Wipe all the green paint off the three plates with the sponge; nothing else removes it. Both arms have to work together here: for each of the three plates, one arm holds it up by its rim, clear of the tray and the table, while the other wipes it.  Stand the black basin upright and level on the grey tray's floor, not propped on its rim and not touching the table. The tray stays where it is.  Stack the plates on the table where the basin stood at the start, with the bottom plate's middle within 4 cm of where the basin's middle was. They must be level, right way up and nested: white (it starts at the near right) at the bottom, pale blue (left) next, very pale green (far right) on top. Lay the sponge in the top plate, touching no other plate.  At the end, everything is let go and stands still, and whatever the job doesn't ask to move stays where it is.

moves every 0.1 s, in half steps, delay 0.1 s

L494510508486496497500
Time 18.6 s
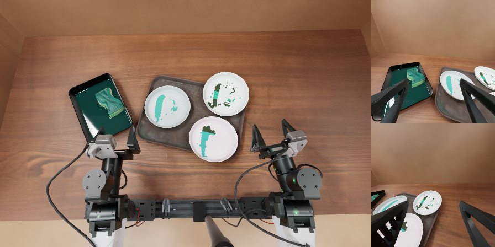C572 R564647297482502598598510517095 L447651298502511599599490499095

L489518517474492494500
L481504531470488490500
L474464541477484486500
L471448549482482486493
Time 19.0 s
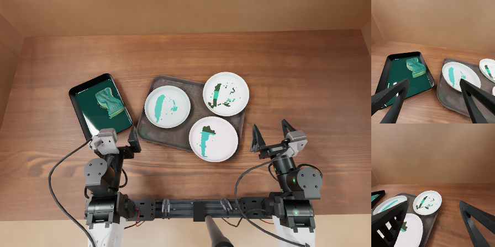C572 R564647297482502598598510517095 L446659301500530595599487504095

L468452552482480486493
L466458555480478485495
L465464555477476486500
L463468554476476486500
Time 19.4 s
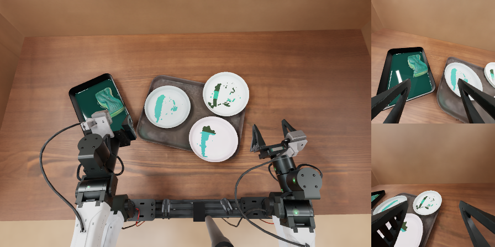C572 R564647297482502598598510517095 L443656308496547588597481514087

L462470556476476486500
L462472556473476487494
L462474556473478487494
L462476556473478487495
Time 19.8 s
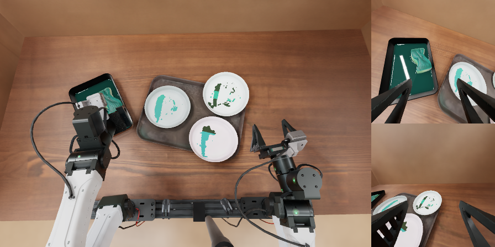C572 R564647297482502598598510517095 L439658315492567574594480529083

L463474558475478488500
L465478559475478488500
L462480560474476489500
L462482560472476489495
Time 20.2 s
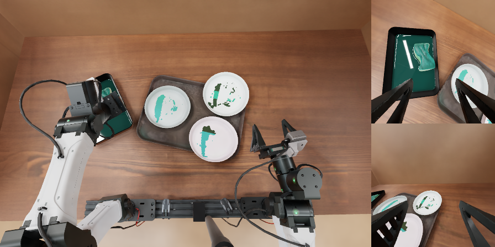C572 R564647297482502598598510517095 L435659321492583555589481542079

L462484560474476489495
L462486560474478489495
L462490560472478489500
L463492563472478489500
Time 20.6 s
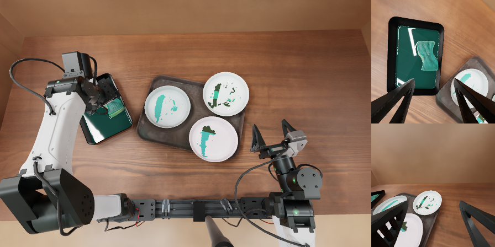C572 R564647297482502598598510517095 L431660328494594533583486554073

L465494564472478489500
L469502561472480489495
L469512561475480488495
L479530537479484489500
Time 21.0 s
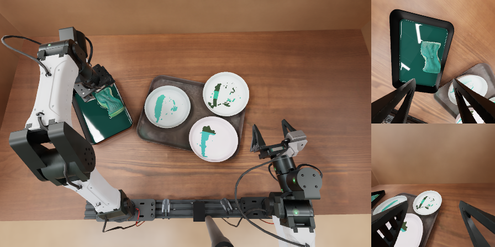C572 R564647297482502598598510517095 L426661335497599510577496564069

L488542514483486493500
L498540495485490494500
L498524499492492494500
L496524505497494497500
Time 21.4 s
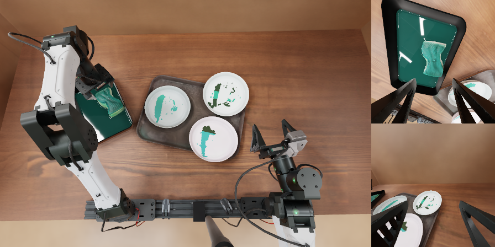C572 R564647297482502598598510517095 L425668337501600498573501568068

L494526508
L494528508
L497532503501496498500
L496532505
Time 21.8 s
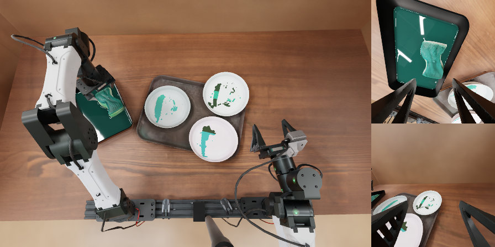C572 R564647297482502598598510517095 L425670337501600498573501568068

L497528501
L496524505
L497524503
L497522503
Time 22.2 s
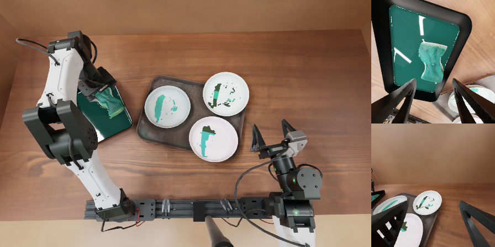C572 R564647297482502598598510517095 L425673338501600499573500568068

L496518500
L496516500
L496516500
L497516501
L497516501
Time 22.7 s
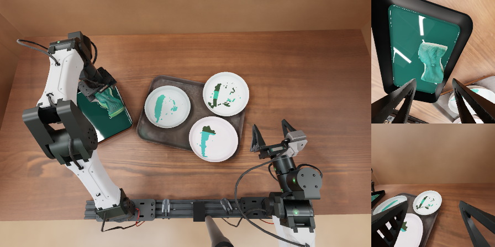C572 R564647297482502598598510517095 L424674338501600499573500569068

L498514499
L498508499
hold
hold
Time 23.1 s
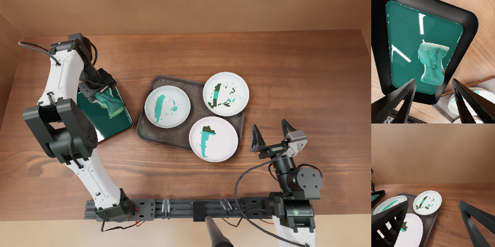C572 R564647297482502598598510517095 L424676338502600498572500570068

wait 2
L499518491498502499500
L499538480492504499500
L498550478492504499500
L495552487496506498500
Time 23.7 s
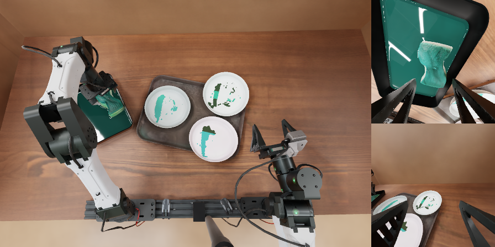C572 R564647297482502598598510517095 L424680336502600496571501570068

L493550491498506499500
L493548491498506499500
L495546491
L497544492
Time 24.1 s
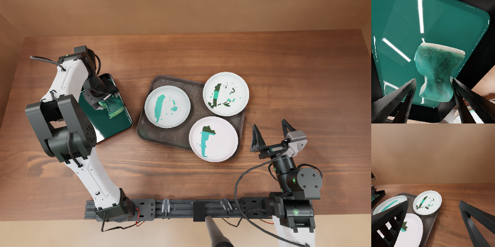C572 R564647297482502598598510517095 L423688335502600496572501570068

L498528499502506501500
L497514507504506502500
L497502507504504502500
L498498504
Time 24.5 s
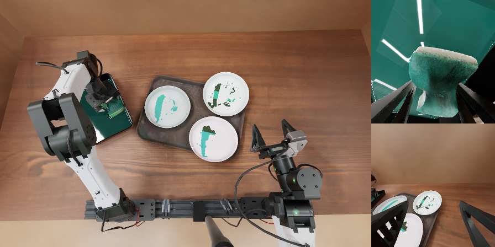C572 R564647297482502598598510517095 L422693336502600498572500569068

L499498502500504500471
L500498500500504500471
L497498501500504500486
L497498501500504500491
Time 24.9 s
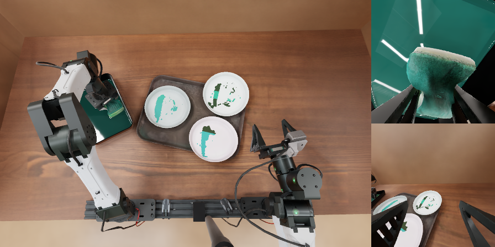C572 R564647297482502598598510517095 L422693336502600498572500569049

L497498501500504500491
L499498502502502501491
L497466512506502502490
L494434521509502504490
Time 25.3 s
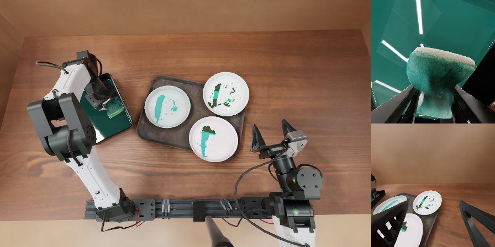C572 R564647297482502598598510517095 L422693336502600498573500568049

L499394513509500504490
L505366504509498504490
L523386481509492504490
L533412472516486504490
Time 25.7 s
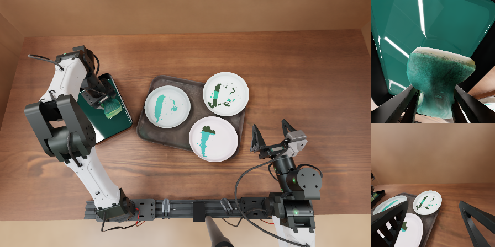C572 R564647297482502598598510517095 L423684333503600493573502568049

L546442450509482504490
L545468454504484502490
L548478452506484502490
L549480449507480503490
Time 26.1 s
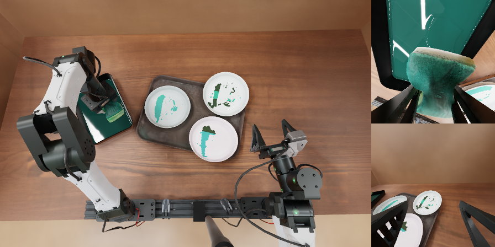C572 R564647297482502598598510517095 L428678325503600494569503572049

L556476437506478502490
L557474441509476504490
L559480440510476502490
L556482443510476502490
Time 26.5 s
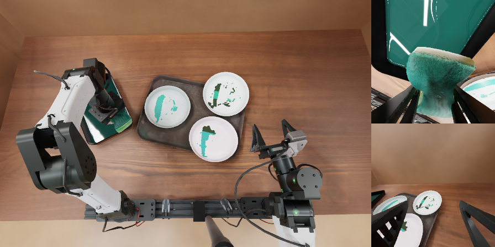C572 R564647297482502598598510517095 L436678314503600493563504578049

L554484442510476502490
L557486441510474502490
L554488442508474501490
L555490440508474501490
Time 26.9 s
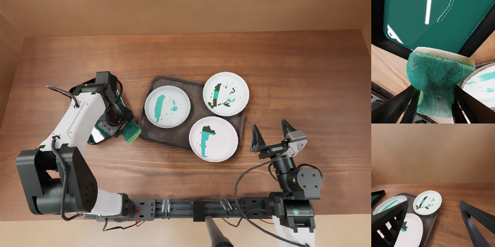C572 R564647297482502598598510517095 L445679304502600495556503583049

L555492440508472501490
L554492442508474501490
L554494442508472501490
L554496438508472501490
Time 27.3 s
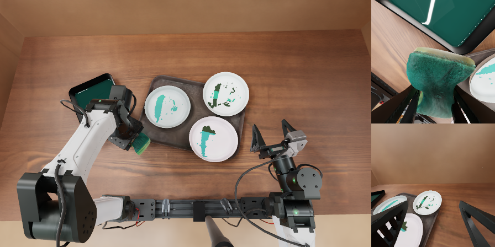C572 R564647297482502598598510517095 L454679293501600496549503587049

L551498439506472500490
L541514441506468500490
L533530446502468501490
L526536448499468502490
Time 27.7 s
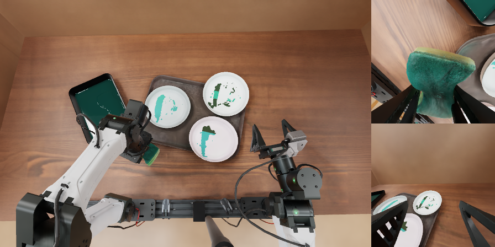C572 R564647297482502598598510517095 L461681283500600497540503592049

L521528459499472502490
L515524478504476500490
L513524495507480499490
L509522499507486499490
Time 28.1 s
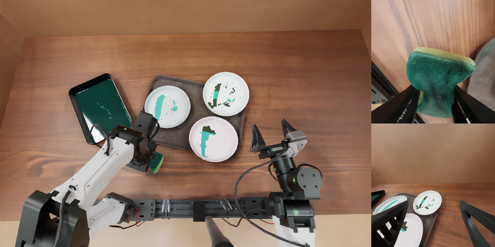C572 R564647297482502598598510517095 L464687278499600495530505595049

L507520499504490500490
L504520495503492499490
L504520495502492501490
L504518495502492501490
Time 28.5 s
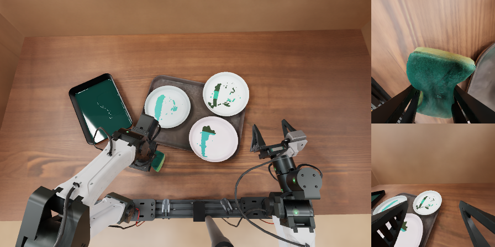C572 R564647297482502598598510517095 L465690279500600499525501597049

L504518495502494501490
L502514494
L501508492
L502504494
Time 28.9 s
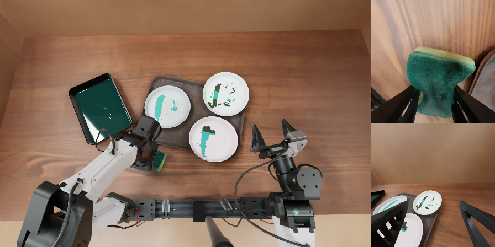C572 R564647297482502598598510517095 L465693279501600499523501597049

L502502494
L502502494
L502502494
hold
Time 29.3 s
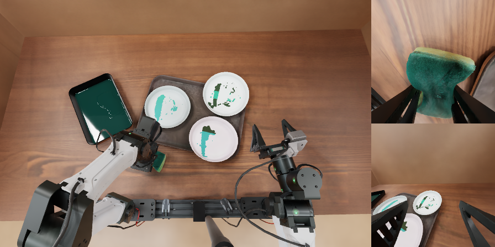C572 R564647297482502598598510517095 L465693278500600499523501597049

hold
hold
hold
L498496504
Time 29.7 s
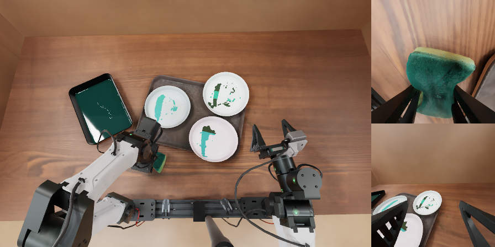C572 R564647297482502598598510517095 L466694278500600499522501597049

L498498504
hold
hold
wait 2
R477494497499494493500 L499498502500500500518
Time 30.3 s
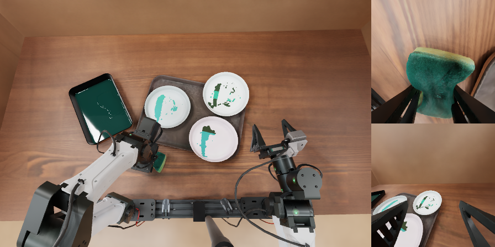C572 R564647297482502598598510517095 L466694278500600499522501597049

R457488493496488488500 L500500500500500500518
R439498490487484479500 L500500500500500500512
R437496489481486473500
R466486495489496478500
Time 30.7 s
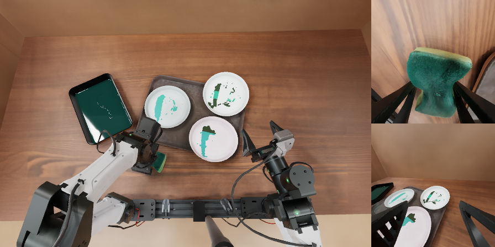C572 R554650296470512595595507529095 L466693278500600499522500597065

R473484498492500477495 L503472510505500498500
R467486497490498477495 L507442520509500495500
R465486496491496479500 L510436528511500494500
R468484500492496482500 L494434541513506495500
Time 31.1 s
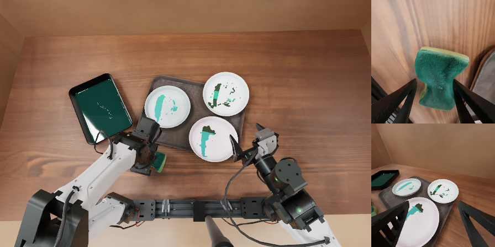C572 R545653293464526590593498537091 L465689278501600501522499597065

R464482498492496482500 L467438534506514496500
R458480498491492481500 L454438533505518498500
R455480499492492482495 L445450538506528496493
R452478500492492484495 L437464539505534493493
